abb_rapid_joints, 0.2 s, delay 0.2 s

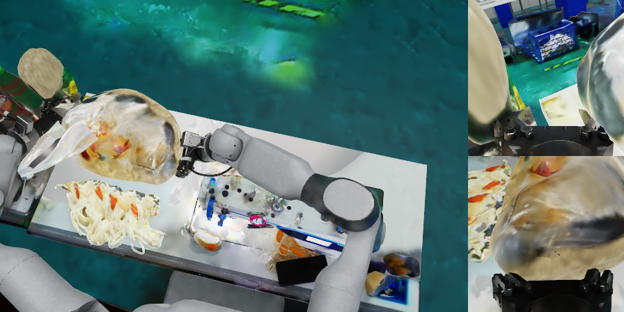R joints -150 -83 97 73 67 -22 -29, 494 243 60, 2 62 -79, 99 11 10, 88. L joints 151 26 -58 -47 -107 -27 36, 610 628 36, 83 -22 -51, -36 -91 -19, 87. Camera 127 -38 1182, 35 8 -93, 22 -97 0
T_ROB_R: MoveAbsJ [-149.6,-83.1,97.3,73.2,66.6,-21.9,-28.5], vmax, fine, tool0;
T_ROB_R: g_MoveTo 87.8;
T_ROB_L: MoveAbsJ [151.0,25.7,-58.4,-46.8,-107.0,-26.9,36.1], vmax, fine, tool0;
T_ROB_L: g_MoveTo 86.8;

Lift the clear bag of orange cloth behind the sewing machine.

T_ROB_R: MoveAbsJ [-149.6,-83.4,98.3,73.3,66.7,-21.2,-28.4], vmax, fine, tool0;
T_ROB_L: MoveAbsJ [150.8,26.0,-58.7,-47.4,-106.9,-27.1,36.9], vmax, fine, tool0;
T_ROB_L: g_MoveTo 87.8;
